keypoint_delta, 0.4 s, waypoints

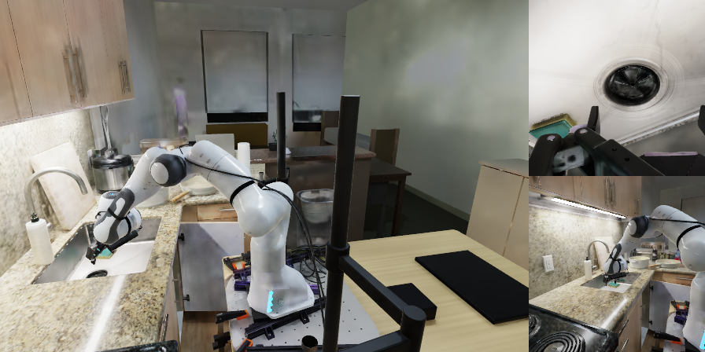R -712 726 1144, -33 93 15, -40 0 -92, 88. Camera 673, 0 29 96, 100 0 0

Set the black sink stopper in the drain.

R497501501500499502500500502
